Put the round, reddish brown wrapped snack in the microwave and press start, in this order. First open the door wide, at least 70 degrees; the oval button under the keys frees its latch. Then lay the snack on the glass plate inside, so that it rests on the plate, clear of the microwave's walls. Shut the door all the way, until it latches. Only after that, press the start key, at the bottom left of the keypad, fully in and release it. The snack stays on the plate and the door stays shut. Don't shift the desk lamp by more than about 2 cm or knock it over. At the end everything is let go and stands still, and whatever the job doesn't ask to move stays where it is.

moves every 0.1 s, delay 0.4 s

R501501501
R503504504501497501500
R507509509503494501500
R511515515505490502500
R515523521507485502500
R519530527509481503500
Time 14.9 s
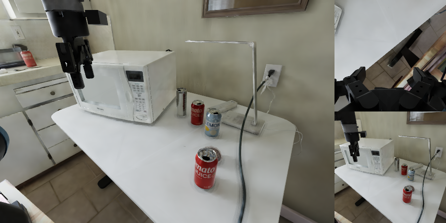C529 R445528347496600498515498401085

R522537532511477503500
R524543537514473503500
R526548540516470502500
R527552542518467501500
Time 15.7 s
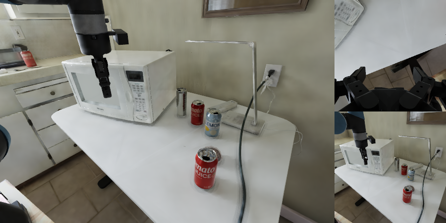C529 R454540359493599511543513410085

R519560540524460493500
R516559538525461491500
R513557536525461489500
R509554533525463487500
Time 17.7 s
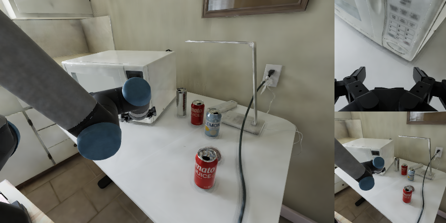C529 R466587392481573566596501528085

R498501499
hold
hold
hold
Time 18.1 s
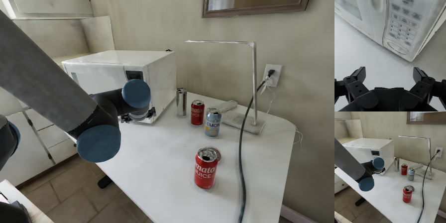C529 R466588392480572567596500528085

hold
hold
R501503505500500500460
R501507509500500500460
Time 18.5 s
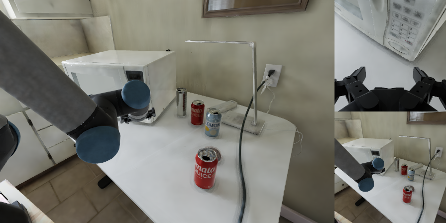C529 R465588392480572567596500528085

R502511514500500500460
R502514517
R502513516500499499460
R501513517500499499460
R501513518500499499460
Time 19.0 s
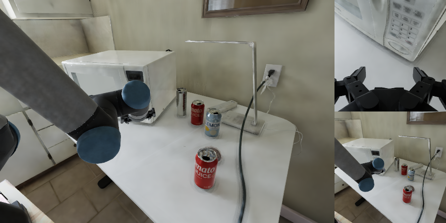C529 R465589393480572567596501528078

R500514519500500500460
R500514520500500500467
R499513521500500500481
R499513522500500500494
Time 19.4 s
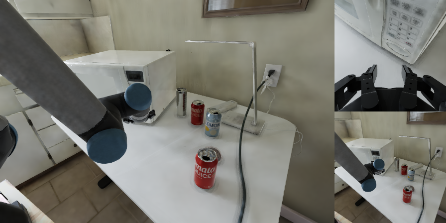C529 R465592396480572567596500528039

R499512522500500499495
R499510521
R500508520
R501505517
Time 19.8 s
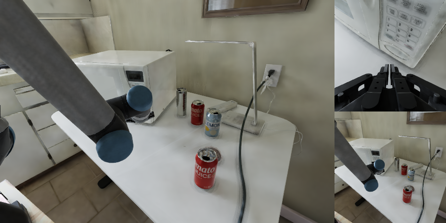C529 R465595401480572567596501528003

R502503515
R503502513
R504501511
R503501508
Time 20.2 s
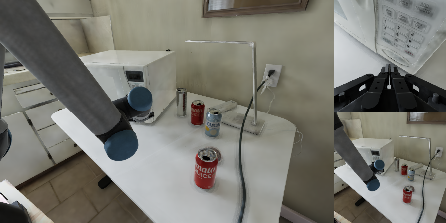C529 R465598406480572567596500528001

R503500507
R502500505
R502500503
R500499497
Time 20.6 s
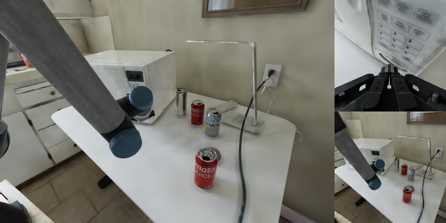C529 R465598408480572567596500528001

R499498492
R499498488
R498497486
R499497488
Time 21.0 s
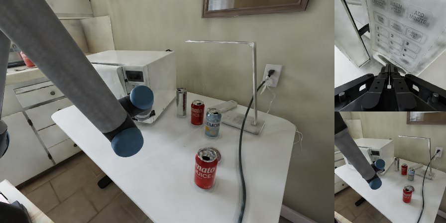C529 R465598409480572566596500528001

R500493487496502499499
R502490486493503498499
R503488485490505497499
R504486483488506497499
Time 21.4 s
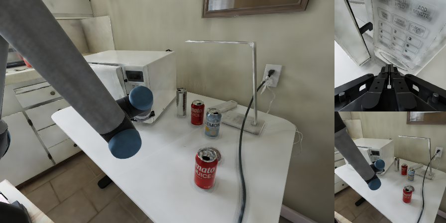C529 R465598407480572566596500528001

R504484483486507497499
R504484483486507497499
R502488487489505497499
R502491491493503498499
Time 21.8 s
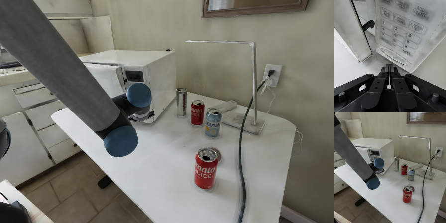C529 R466596404483575563596500526001

R501494495496502499499
R501496498
R501497500
R501498500
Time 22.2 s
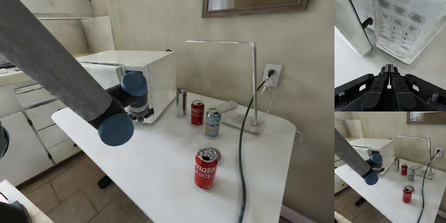C529 R466593400487582556598501521001

hold
hold
hold
hold
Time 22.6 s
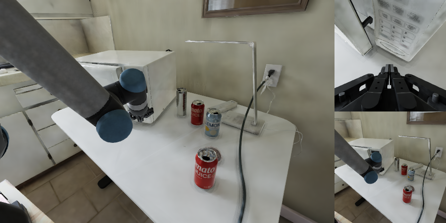C529 R467592399489584554598501520001

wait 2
R500496501
R502483503498503500499
R504464504495507501499
R504439505491513501499
R501414503489518502499
R495392500487522502499
R486375493487525501499
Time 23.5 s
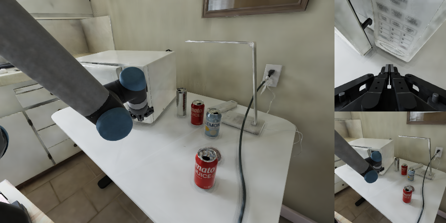C529 R467591399489584553598501519001

R485399492490520500499
R477394485490521499499
R469394479491521499499
R464394473492521498499
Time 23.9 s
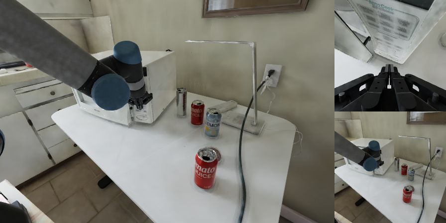C529 R468572400494588547600503506001

R462402470493520498499
R467422473495516498499
R477448480497511499499
R486470488498507499499
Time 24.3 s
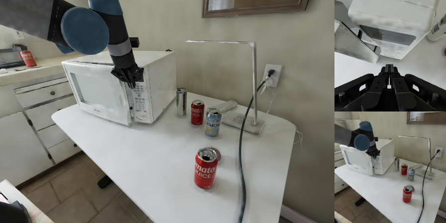C529 R463546398502592539599503488001

R493485493499503500499
R496493497
R498497499
hold
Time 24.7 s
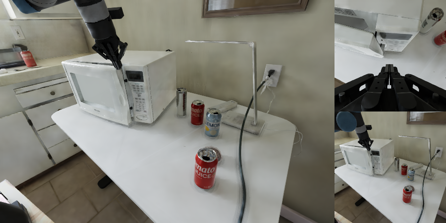C529 R455526392509594534597500474001

hold
hold
hold
hold
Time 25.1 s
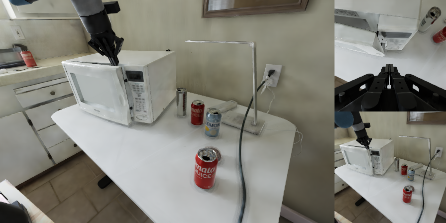C529 R454524390510594534596500472001

R499500505499501501499
R495499518497502503499
R488499538493504506499
R479500560488506508499
R467503580484507509499
R455508593481508508499
R446513596480508505499
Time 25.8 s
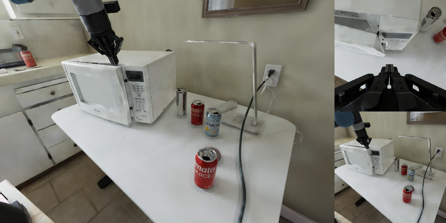C529 R453523392509594533596501471001

R443516588482507503499
R451516570485506501499
R465513547490504500499
R478509528494502500499
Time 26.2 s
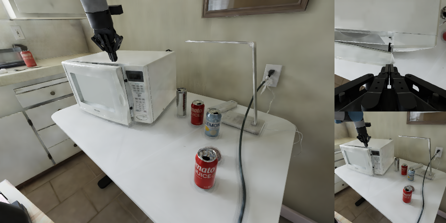C529 R447523409503598521594504466001

R488506514497501500499
R495504507
R498503503
R499502501
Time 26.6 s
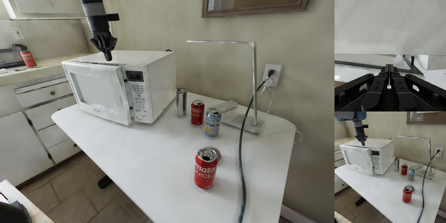C529 R435526427503600508592501461001

R500502501
hold
hold
hold
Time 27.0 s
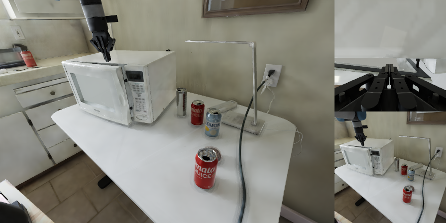C529 R433527429503600507592500460001

hold
hold
R505503498
R510506497
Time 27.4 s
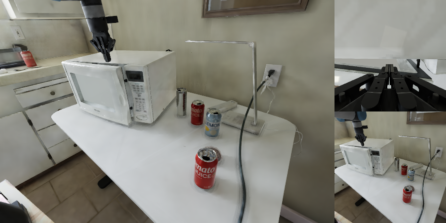C529 R433527430502600506592500460001

R510507497
R508512497
R505517498
R503521498
R502519499
R498518498
R495517498
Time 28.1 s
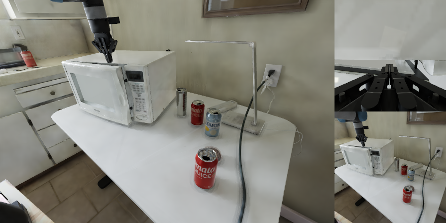C529 R435529429503600507592500460001

R489514497
R484511496
R479509495
R481505495
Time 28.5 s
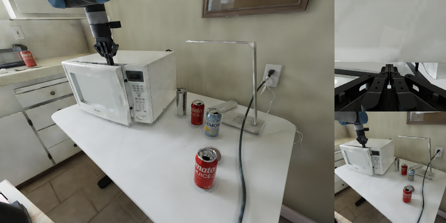C529 R435533429503600507592500460001

R480503495
R479502495
R478502494
R480501495
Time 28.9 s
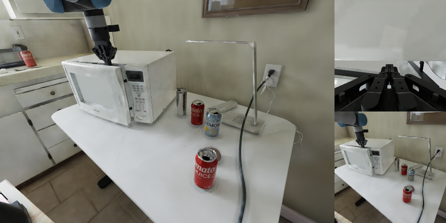C529 R432536428502600506592500460001

R479501494500500500540
R478500494500500500540
R477500494500500500540
R476500494500500500540
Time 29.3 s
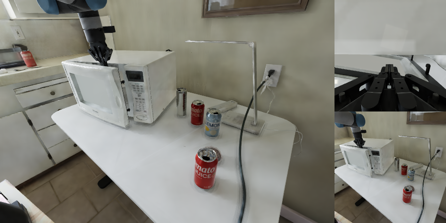C529 R428537427502600506592500460001

R475500494500500500540
R475500493500500500540
R475500493500500500540
R478500494500500500540
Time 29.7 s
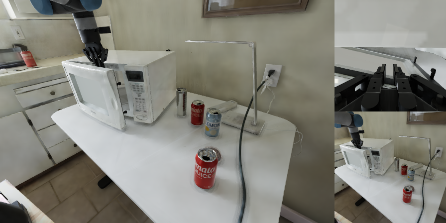C529 R423537426502600506592500460022

R477500494500500500533
R477500494500500500518
R476500494500500500505
R475500494
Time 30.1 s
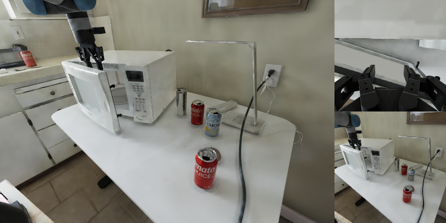C529 R417537425502600506592500460060

R475500494
R475500493
R475499493
R475499493
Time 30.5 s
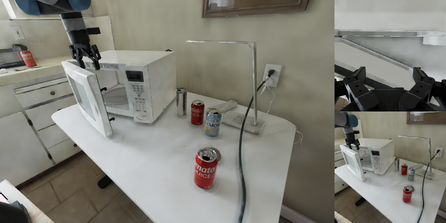C529 R412537424502600506592500460085

R474499493
R474500493
R474500493
R474500493
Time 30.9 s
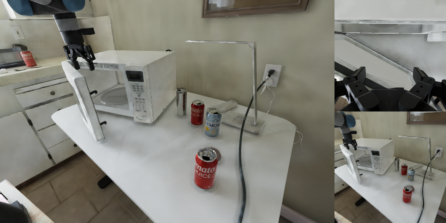C529 R406537423502600506592500460085

R475500493
R475500493
R475500493
R475500493
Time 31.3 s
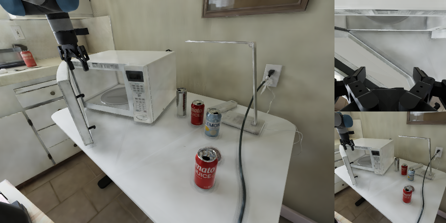C529 R399537421502600506592500460085

R475500493
R474500493
R474500493
R474500493
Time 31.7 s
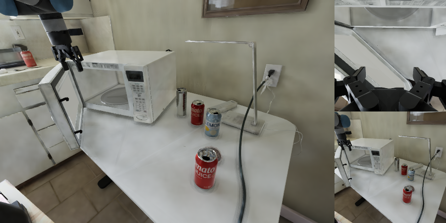C529 R394537420502600506592500460085

R475500493
R475500493
R475500494
R475500494
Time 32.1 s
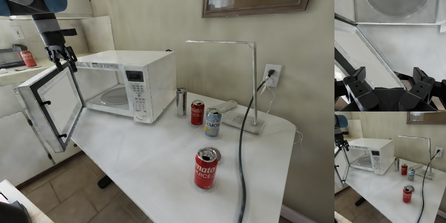C529 R388537419502600506592500460085

R475500493
R475500493
R475500493
R475500493
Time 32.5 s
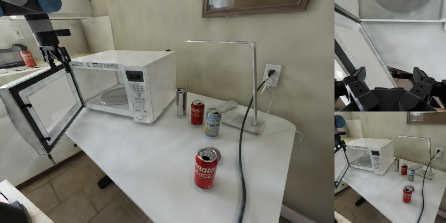C529 R383537418502600506592500460085

R475500493
R475500493
R476500493
R478500493
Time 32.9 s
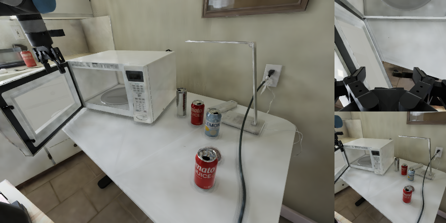C529 R377537417502600506592500460085

R480500494
R488495495
R495489497
R502484498
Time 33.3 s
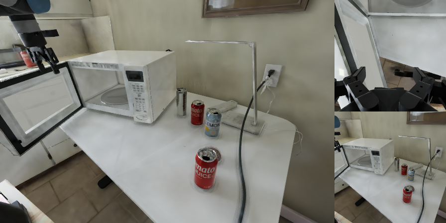C529 R371537415502600506592500460085

R506479500
R508477500
R509477501
R507482501
